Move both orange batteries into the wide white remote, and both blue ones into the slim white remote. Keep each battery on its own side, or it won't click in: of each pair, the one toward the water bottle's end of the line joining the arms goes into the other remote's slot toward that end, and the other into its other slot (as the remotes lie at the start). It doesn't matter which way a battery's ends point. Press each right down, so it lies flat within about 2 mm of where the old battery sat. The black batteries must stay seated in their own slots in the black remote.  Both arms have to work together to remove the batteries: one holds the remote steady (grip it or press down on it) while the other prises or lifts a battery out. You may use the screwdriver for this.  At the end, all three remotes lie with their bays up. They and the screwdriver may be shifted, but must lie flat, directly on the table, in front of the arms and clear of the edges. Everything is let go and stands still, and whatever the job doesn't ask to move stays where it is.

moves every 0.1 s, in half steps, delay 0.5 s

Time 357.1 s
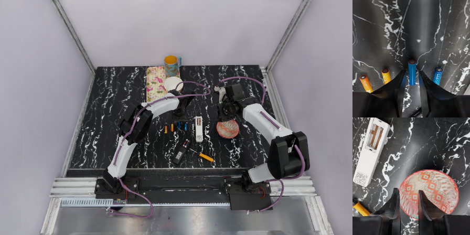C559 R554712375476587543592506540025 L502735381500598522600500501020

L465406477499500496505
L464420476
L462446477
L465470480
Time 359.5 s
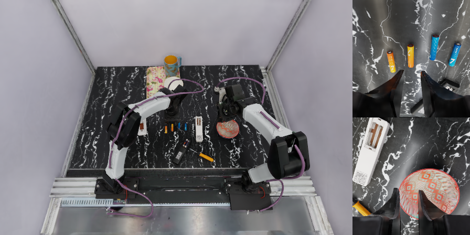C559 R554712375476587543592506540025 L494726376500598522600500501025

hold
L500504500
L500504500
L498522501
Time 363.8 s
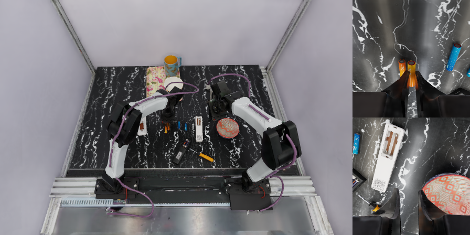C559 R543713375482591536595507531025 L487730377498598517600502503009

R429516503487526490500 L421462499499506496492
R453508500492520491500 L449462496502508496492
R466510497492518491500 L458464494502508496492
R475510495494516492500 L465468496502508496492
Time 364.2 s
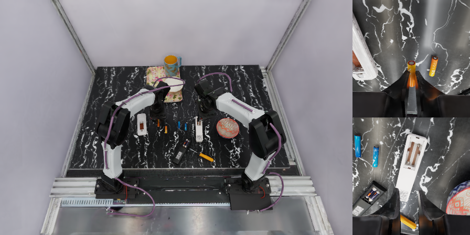C559 R530716377487594531598506521025 L473727378497599516600502505009

R470510502494514492500 L461470494500506494492
R470514499494510492500 L462470495
R476512497495508491500 L468468496
R483504496498506494500 L483466496505504496492
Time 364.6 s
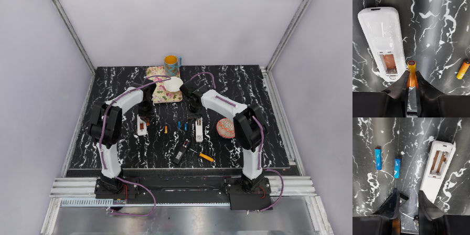C559 R519720378492596526599505511025 L459726380497599514600502507009

R490504498499506493500 L492470496505504496492
R493504498500504494500 L493474498505502496492
R493508501499504493500 L490478498
R493512498499502493500 L489478499
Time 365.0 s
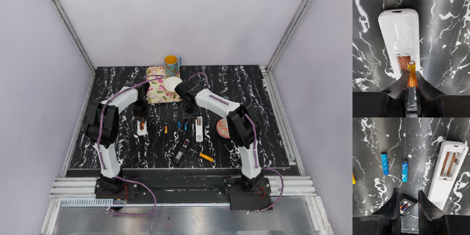C559 R514723378495597523600504505025 L453726380497599512600502506009

R492512499500502494500 L488480502503502495492
R493506498 L495476504506502495492
R493500501 L502474506506502495492
R496498501 L507474505506502495492
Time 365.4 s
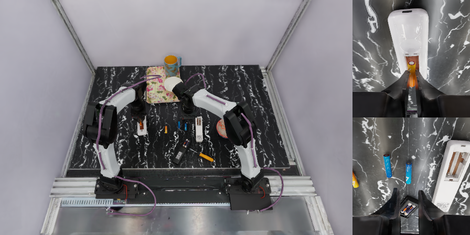C559 R513725378497598521600503502025 L450727379497599511600502505009

R496498501 L510474505506502495492
R496500501 L510474505506502495492
R496500501 L510474505506502495492
R497498503 L507474505507502496492
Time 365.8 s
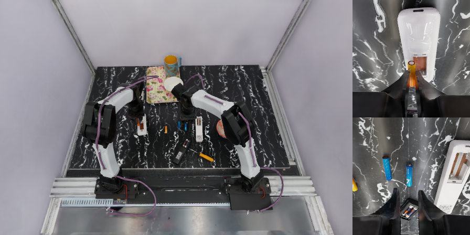C559 R512727377498598520600502500025 L448727379497599510600503505009

R497498503 L507476505506502498492
R500496503 L504482505
R501496502 L504492502
hold
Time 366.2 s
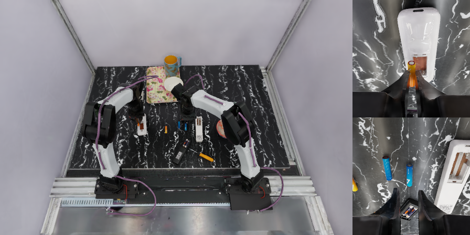C559 R512727377498598520600502500025 L448727379498600510600502505009

hold
hold
hold
hold
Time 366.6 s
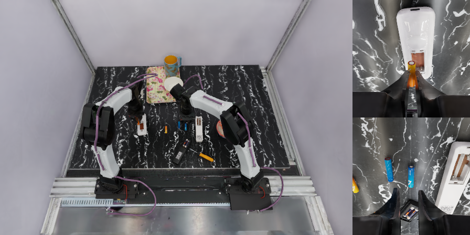C559 R511727378499598522600501501025 L448724379499599513600500505009

L499504498
L499504498
R500518500 L510504494500492500492
R501532502 L521504490500486500492
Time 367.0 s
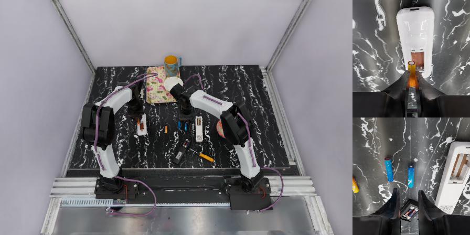C559 R511727378499598522600500501025 L448724380499599513600500505009

R501542502498502501500 L528504487499480498492
R501540502 L525504486500484500492
R502540499 L517504489500488500492
R500534500 L507504489498492501492
R503534500 L502504490498494501492
R502534499 L502504490
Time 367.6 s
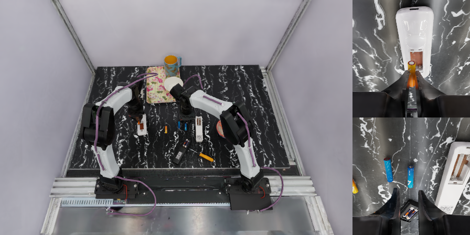C559 R511728378500598522600500501025 L449724379499599513600500507009

R502534499 L501504492
R503534500 L501504492
R502532499 L499504490
R503526497 L498504491
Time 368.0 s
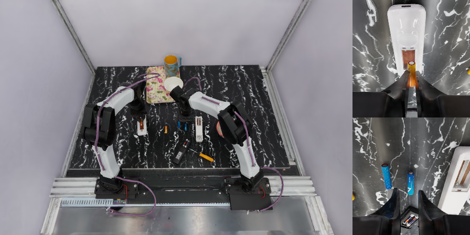C559 R511732378500598521600500500025 L452724379500599513599499511009

R503520497 L496500495
R503514497 L497496500
R505514496 L498496504
R505514496 L500496503
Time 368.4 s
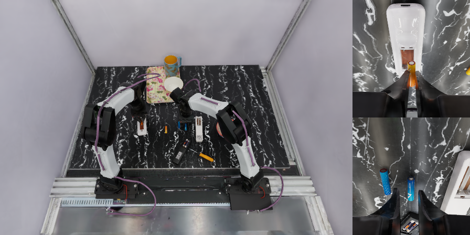C559 R511735378500598521600500500025 L452724378499599512599499513009

R505512496
R502504499
R500504500
R500504500
